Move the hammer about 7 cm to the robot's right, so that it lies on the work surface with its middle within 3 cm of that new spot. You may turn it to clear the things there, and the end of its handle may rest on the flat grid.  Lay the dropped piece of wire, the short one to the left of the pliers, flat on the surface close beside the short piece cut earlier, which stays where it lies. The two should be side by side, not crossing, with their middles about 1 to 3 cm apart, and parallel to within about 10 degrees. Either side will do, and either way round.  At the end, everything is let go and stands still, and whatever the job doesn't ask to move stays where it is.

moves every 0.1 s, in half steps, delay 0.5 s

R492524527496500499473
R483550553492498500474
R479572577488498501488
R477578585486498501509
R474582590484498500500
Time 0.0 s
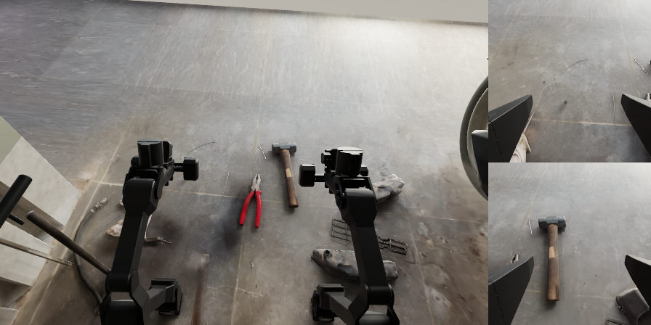C555 R561679369501562579600500498087 L443677375504562578600501495085

R474580590485498499500
R474582590485498499500
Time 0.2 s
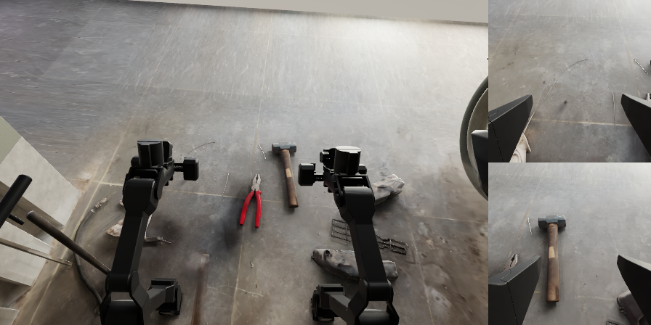C555 R559684374501564577600499499051 L443677375504562578600501495085

R474582590485498499500
R472580593486498501500
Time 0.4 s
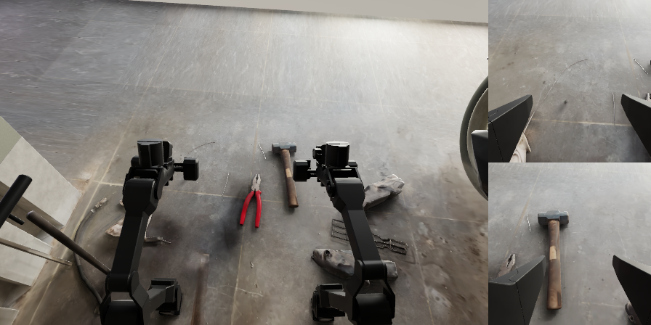C555 R558690380500567574600500499061 L443677375504562578600501495085

R472580591486498501500
R475578588486498501500
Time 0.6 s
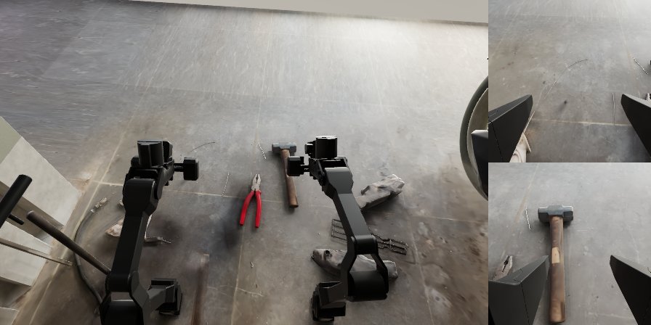C555 R554701391500572569600500501058 L443677375504562578600501495085

R476574582485496499500
R480558564490498500500
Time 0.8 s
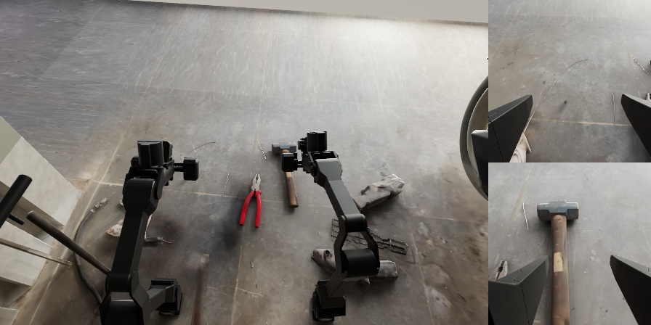C555 R552707397500575566600500501059 L443677375504562578600501495085

R485542551494498499500
R492522527
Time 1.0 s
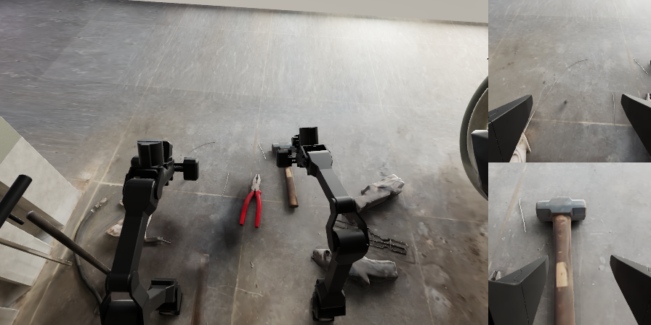C555 R549718409499579561600500502059 L443677375504562578600501495085

R498504511
hold
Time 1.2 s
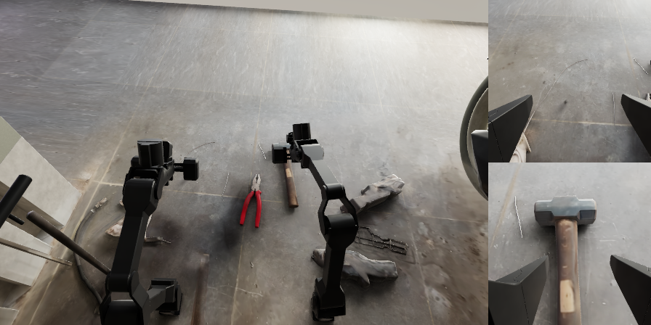C555 R547726417499582557600500503059 L443677375504562578600501495085

hold
hold
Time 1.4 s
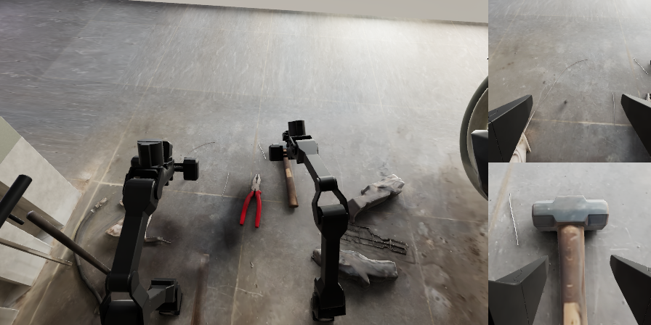C555 R546730421498584555600500503059 L443677375504562578600501495085

hold
R499522513498500500500
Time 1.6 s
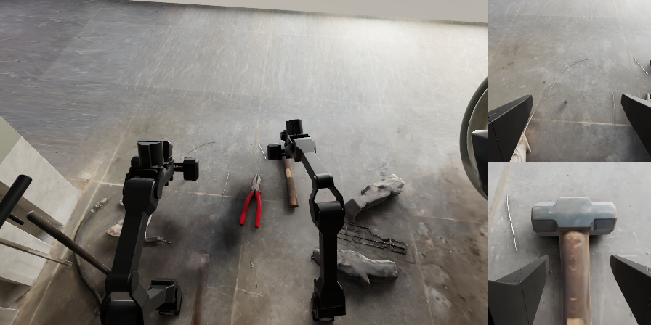C555 R545732423498584554600500504059 L443677375504562578600501495085

R496546526496498501500
R498554529
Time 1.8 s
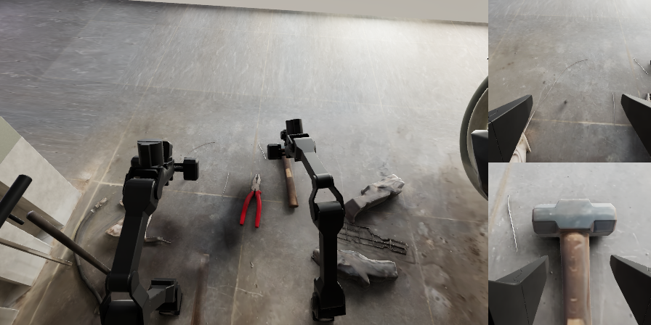C555 R545732423498584554600500504059 L443677375504562578600501495085

R498548529496498499500
R499532523
R500526516
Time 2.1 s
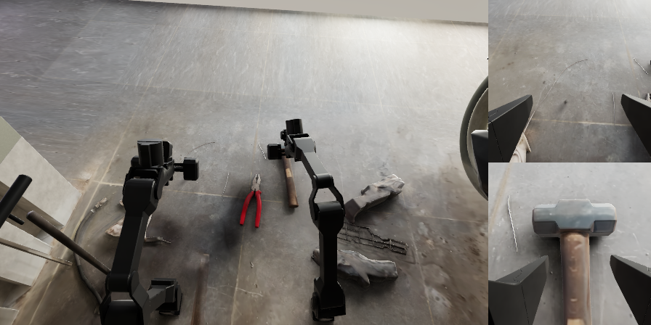C555 R545732423498584554600500504059 L443677375504562578600501495085

R500514508
R501506504
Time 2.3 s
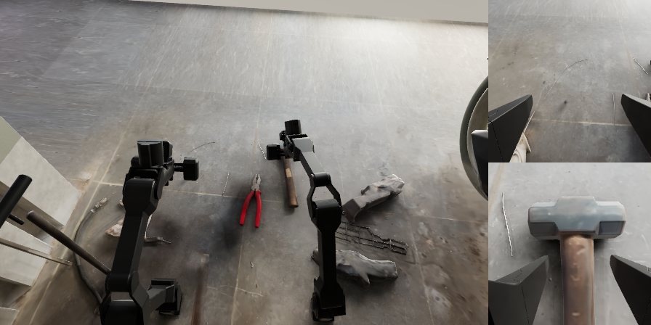C555 R544738426498585552600500504059 L443677375504562578600501495085

hold
hold
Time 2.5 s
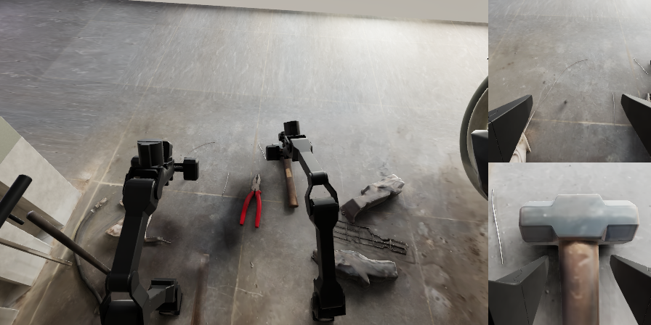C555 R544742428498586551600500505059 L443677375504562578600501495085

hold
R502500500498500500460
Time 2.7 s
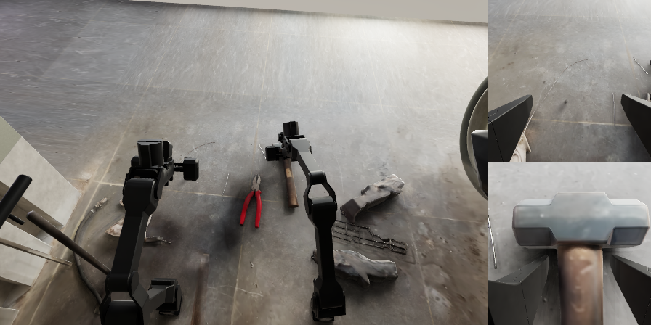C555 R544745429498586551600500505059 L443677375504562578600501495085

R500500500500500500460
R500498500500500500460
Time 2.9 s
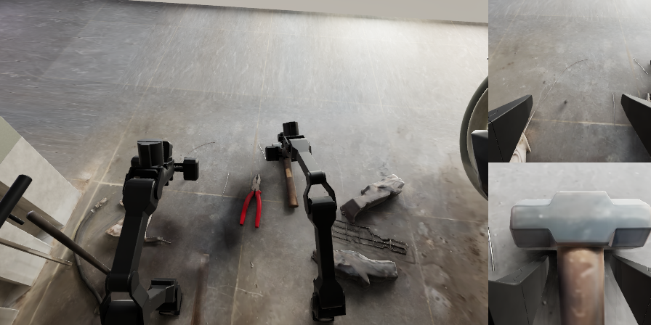C555 R544745430498586551600500505059 L443677375504562578600501495085

R500500498500500500466
R502498502500500500466
R502502500498500500466
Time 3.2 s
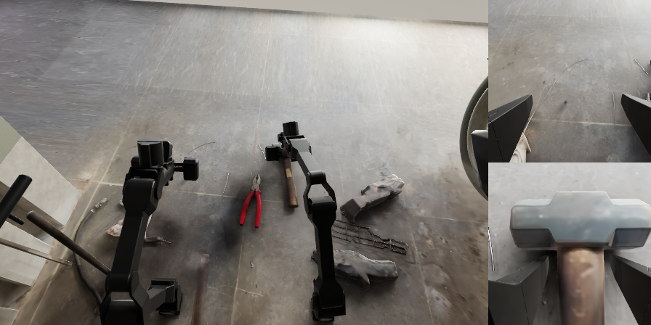C555 R544745430498586551600500505045 L443677375504562578600501495085

R500482500
R502466500
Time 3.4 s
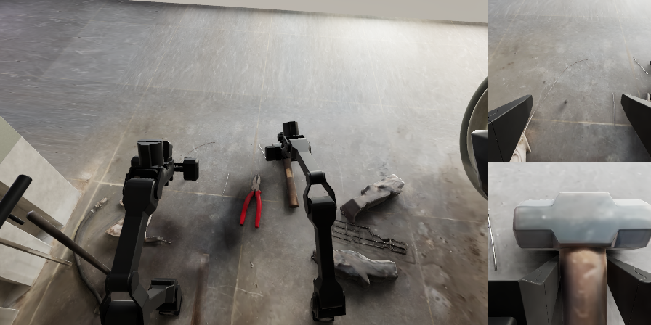C555 R544745430497586551600500505035 L443677375504562578600501495085

R525456502
R546450506
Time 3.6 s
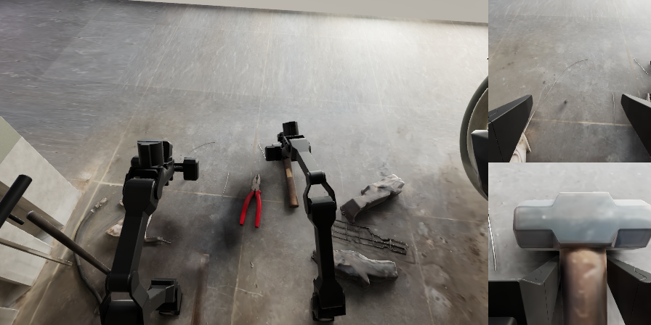C555 R544745430497586551600500506035 L443677375504562578600501495085

R566458511506500501490
R575468514508500498490
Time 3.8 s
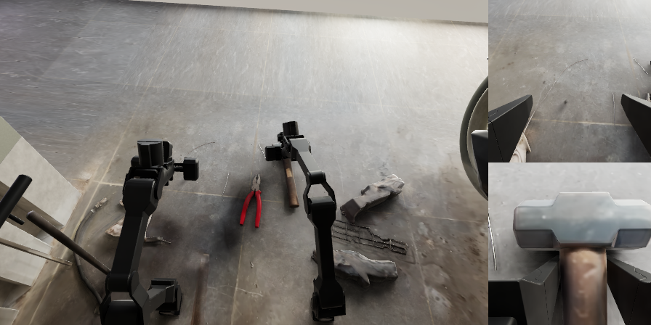C555 R544745430497586550600500506035 L443677375504562578600501495085

R558486511508500498490
R541498509506500501490
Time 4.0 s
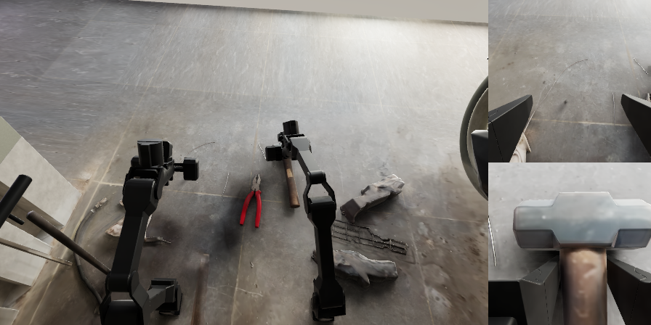C555 R545744428497589546600501506035 L443677375504562578600501495085

R518502508
R508502508
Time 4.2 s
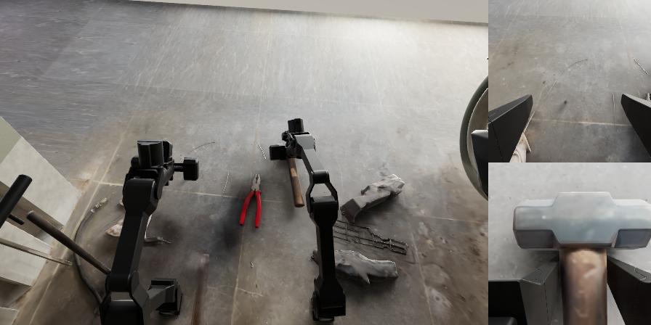C555 R550743428497589546600500505035 L443677375504562578600501495085

R502498510506500499490
R499500506
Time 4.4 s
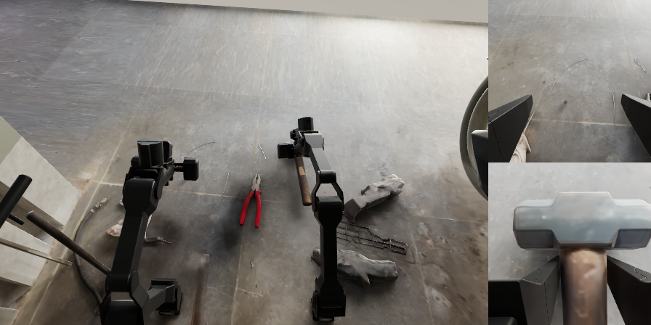C555 R560742429498589546600499504035 L443677375504562578600501495085

R497498505
R499500504
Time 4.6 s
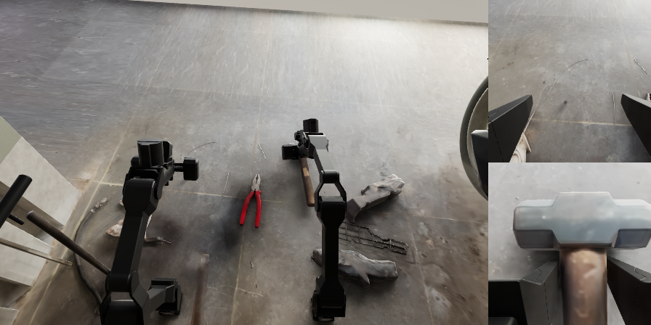C555 R561745429497589546600501505035 L443677375504562578600501495085

R499498504
R499496504
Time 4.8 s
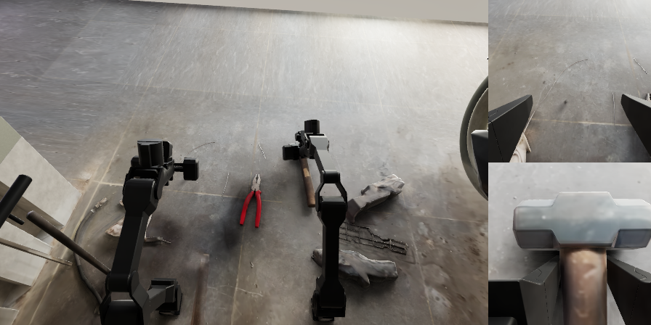C555 R562745429497588548600501505035 L443677375504562578600501495085

R499496504
R499498504
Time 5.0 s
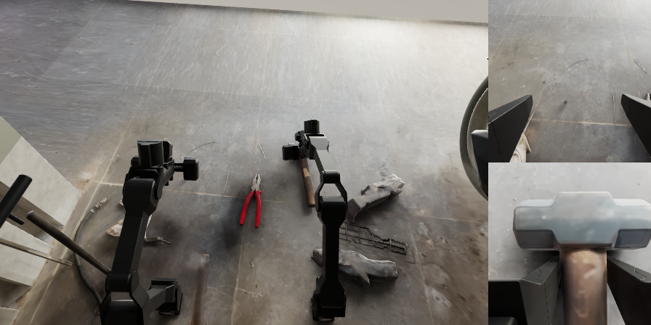C555 R562745430497587549600500505035 L443677375504562578600501495085

R498496502
R498496502
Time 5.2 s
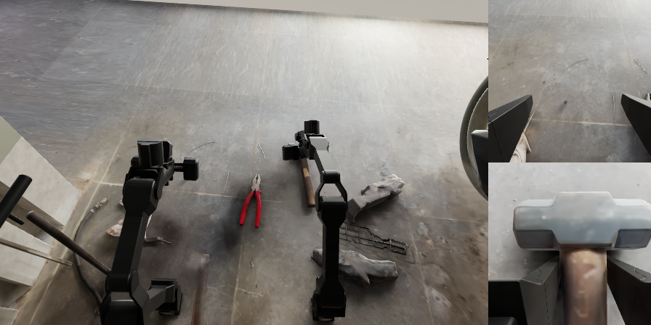C555 R562745430497587549600500505035 L443677375504562578600501495085

R499498504
R498498502
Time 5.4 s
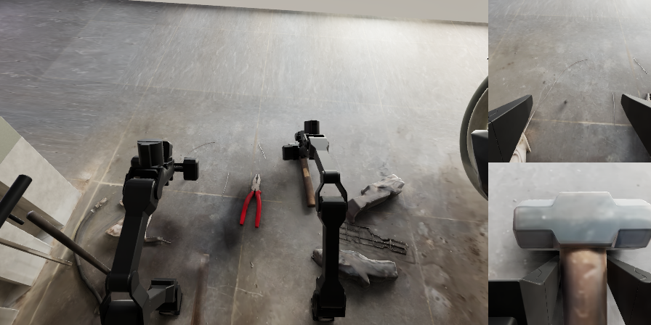C555 R562745430497587549600500505035 L443677375504562578600501495085

R498496502
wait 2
R500498502500500500526
R498498500500498500526
R500498500502500500525
R500502498500500500506
R502506498
R500504498
hold
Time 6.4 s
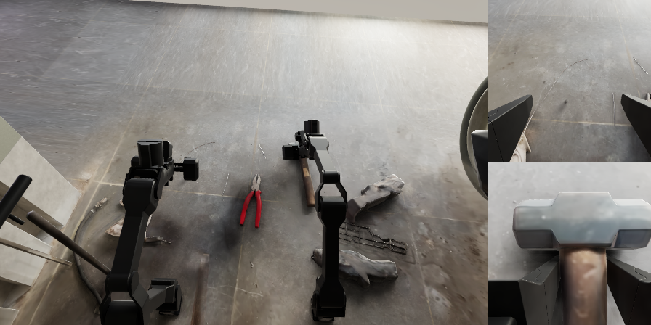C555 R562744431498586551600500505054 L443677375504562578600501495085

hold
R502472483
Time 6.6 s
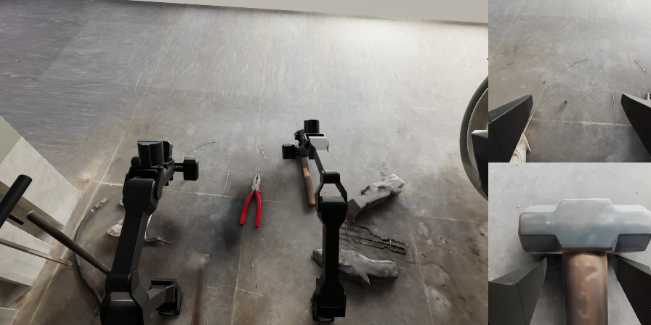C555 R561744431497586551600500505061 L443677375504562578600501495085

R502446465
R502414456
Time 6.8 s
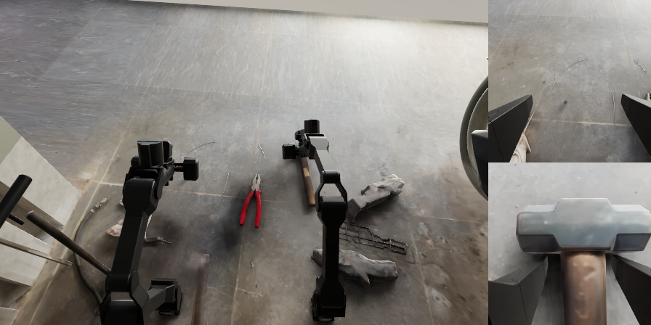C555 R562744431497586551600500505060 L443677375504562578600501495085

R502402454
R501410461
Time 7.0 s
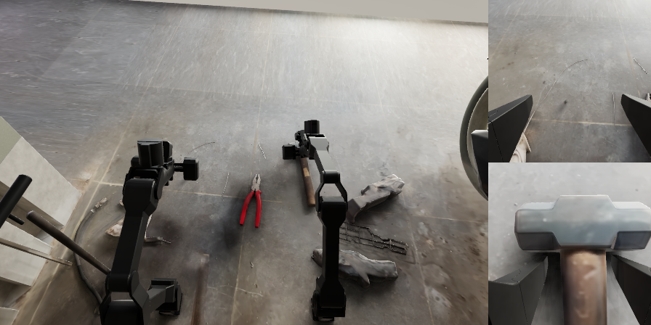C555 R562744431497586551600500505060 L443677375504562578600501495085

R500422471
R499458486
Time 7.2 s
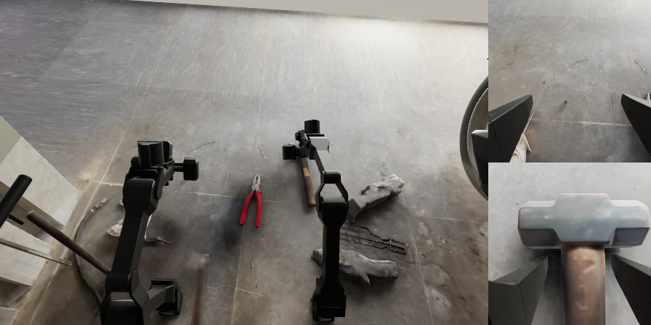C555 R562739428498586551600500505060 L443677375504562578600501495085

R499484496
hold
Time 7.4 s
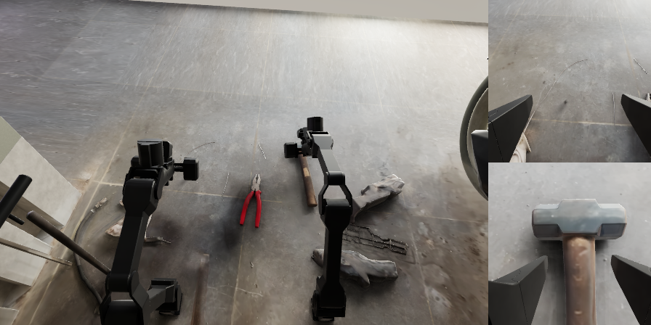C555 R562732425498586551600500505060 L443677375504562578600501495085

hold
hold
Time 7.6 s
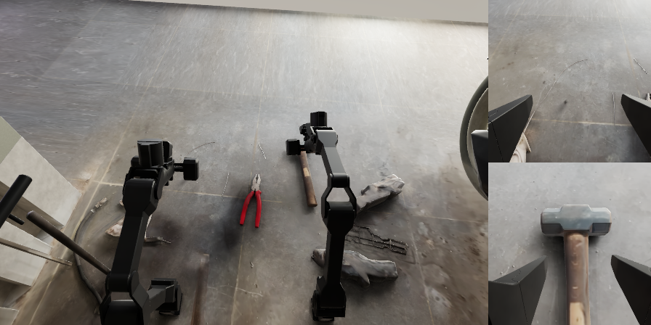C555 R562722421498586551600500505060 L443677375504562578600501495085

hold
R464506488500502500472
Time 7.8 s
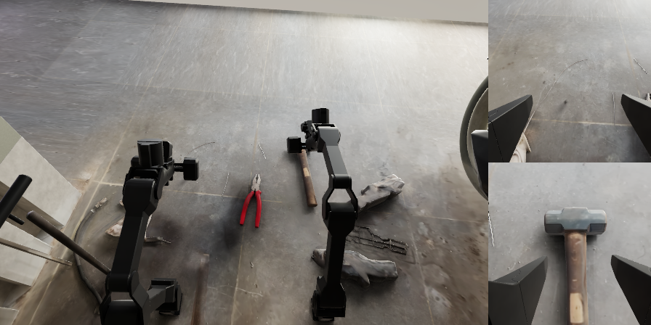C555 R562719420498586551600500505060 L443677375504562578600501495085

R429514475498506502472
R398522466498508502485
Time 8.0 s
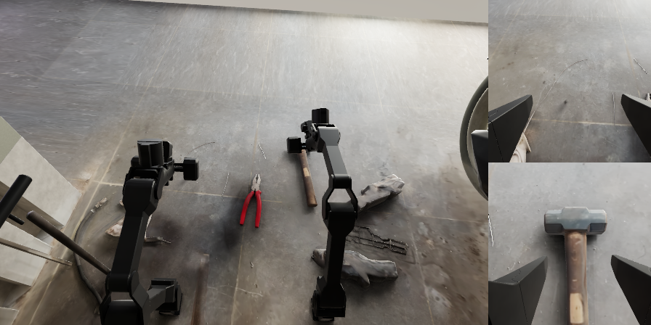C555 R562720420498586551600500505060 L443677375504562578600501495085

R389522462498510502507
R384524459498510502500
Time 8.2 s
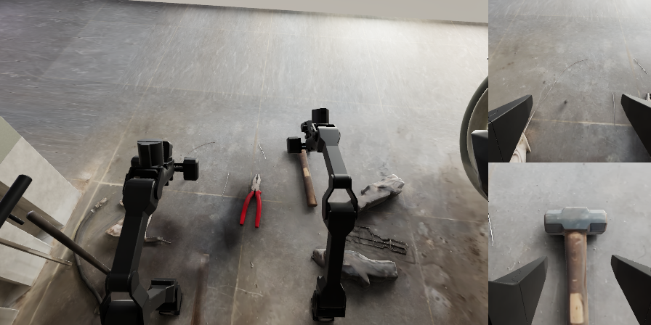C555 R562720420498586551600500505060 L443677375504562578600501495085

R382524459498512502500
R382524459498512502500
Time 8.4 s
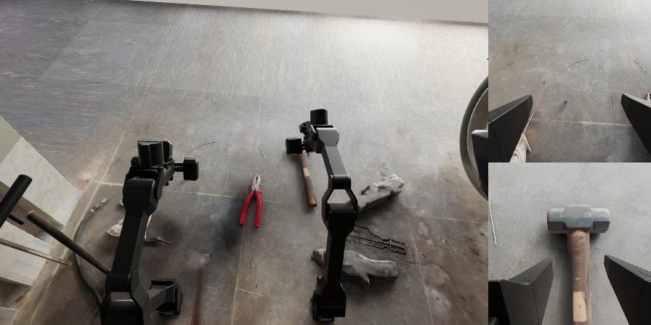C555 R556721418498586550600500504025 L443677375504562578600501495085

R384524459498510500500
R384524459497510503500
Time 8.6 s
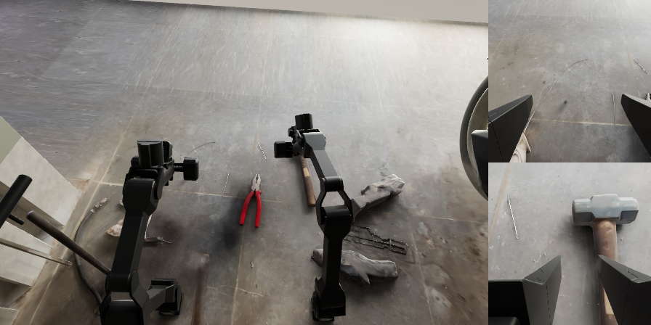C555 R547722415498586550600501502033 L443677375504562578600501495085

R384528459497512503500
R382526459498512502500
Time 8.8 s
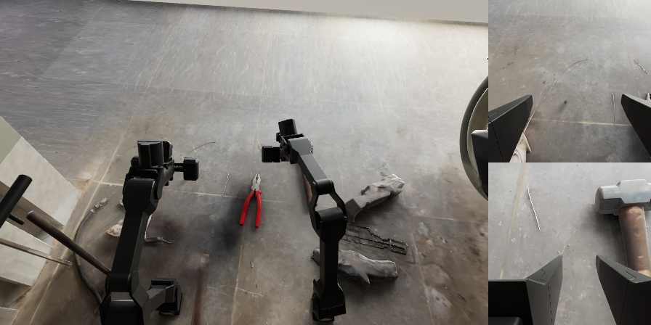C555 R536725411500587550600501498031 L443677375504562578600501495085

R382524461498510502500
R389522462498510502500
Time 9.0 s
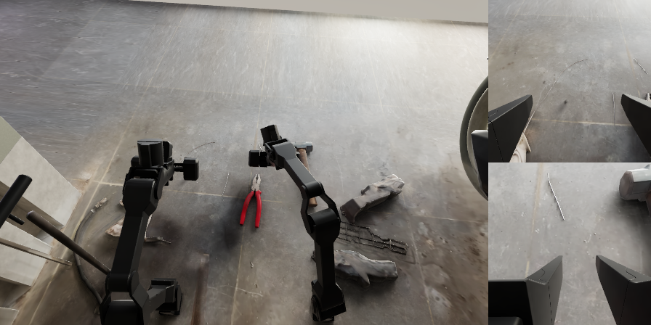C555 R520727406502587550600502494031 L443677375504562578600501495085

R397520464498510502500
R422516473498508500500
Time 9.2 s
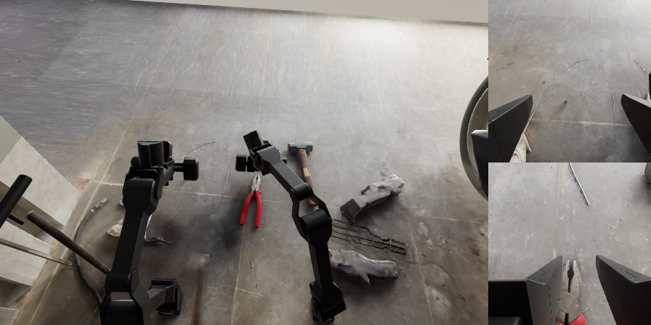C555 R509730402503588548599502490031 L443677375504562578600501495085

R440512479
R472506492
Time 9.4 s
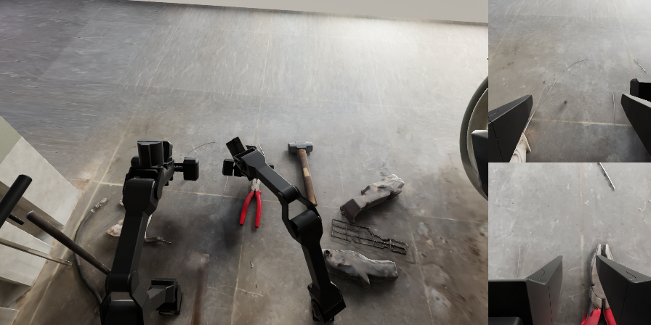C555 R497733398504588548599502486031 L443677375504562578600501495085

R491504498
hold
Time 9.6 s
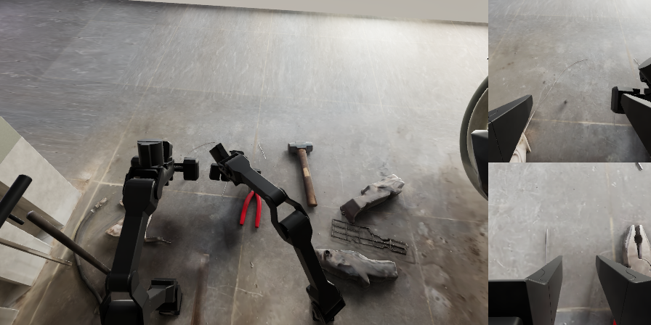C555 R489734395505588548599503484031 L443677375504562578600501495085

hold
hold
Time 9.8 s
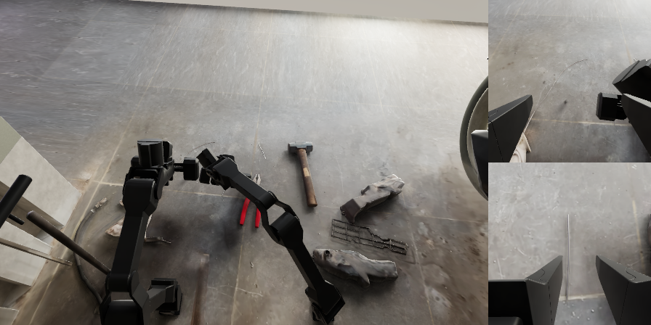C555 R480736392507588547598503481031 L443677375504562578600501495085

hold
R496518501499500496490
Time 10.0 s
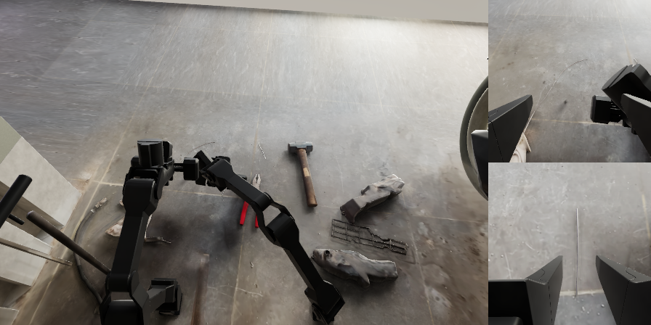C555 R479736391507588547598502481031 L443677375504562578600501495085

R494536499498500492490
R491540498498500492500
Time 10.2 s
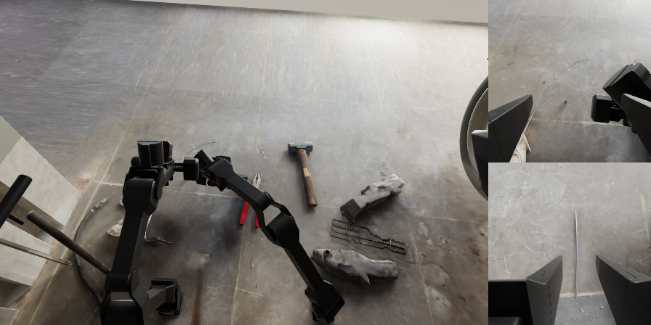C555 R479736392507588547598502481031 L443677375504562578600501495085

R496536499499500494506
R498526500
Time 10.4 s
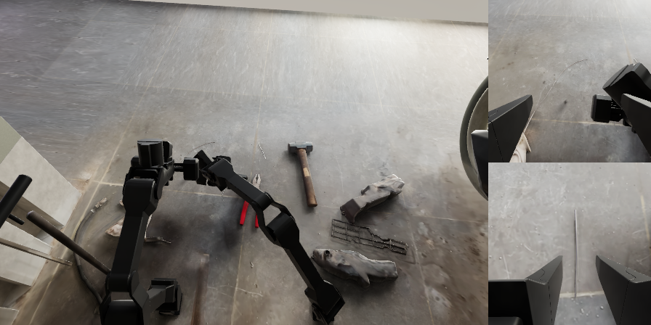C555 R479736392507588547598502481031 L443677375504562578600501495085

R500522500
R500516500
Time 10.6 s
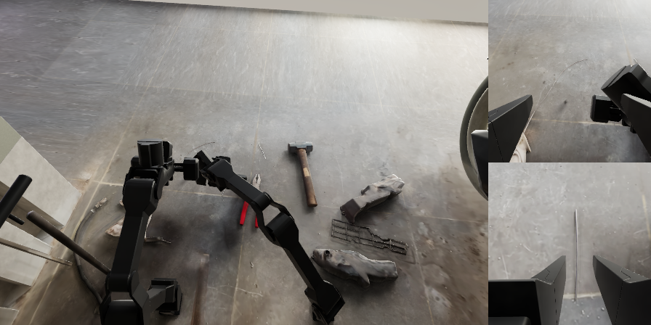C555 R479740392509588546598500481015 L443677375504562578600501495085

R498512500
R500508500
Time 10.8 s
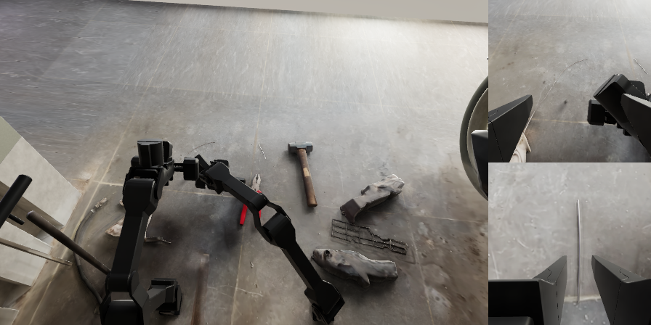C555 R478743391511588546598498481022 L443677375504562578600501495085

R500504500
R500504500
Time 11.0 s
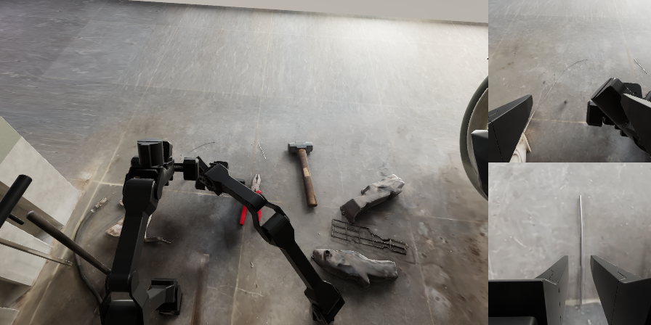C555 R478745391511588546598497481020 L443677375504562578600501495085

hold
hold
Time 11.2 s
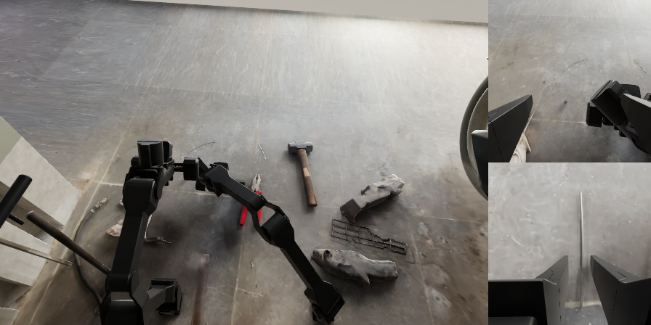C555 R478746391511588546598497481020 L443677375504562578600501495085

R500504500
hold
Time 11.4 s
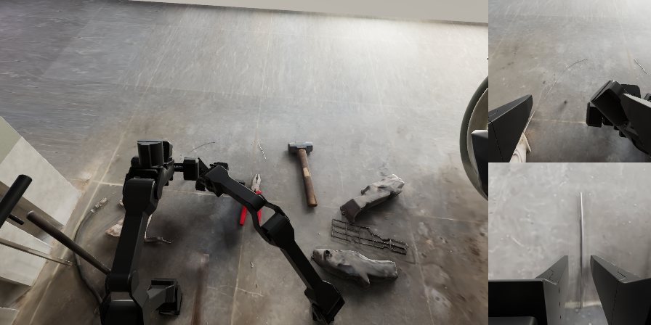C555 R478746391511588546598497481020 L443677375504562578600501495085

hold
hold
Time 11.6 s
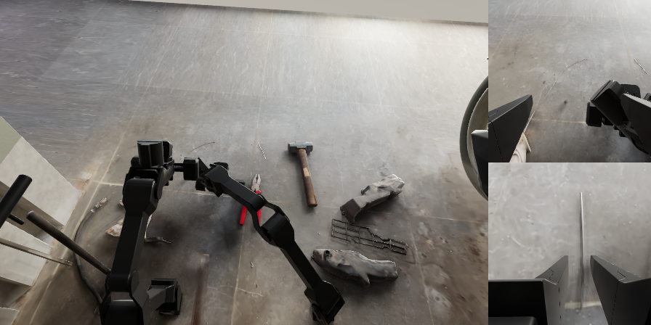C555 R478746391511588546598497481020 L443677375504562578600501495085

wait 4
R500504498500500500480
R500504498500500500480
R502504500498500500492
R504502499
R504502499
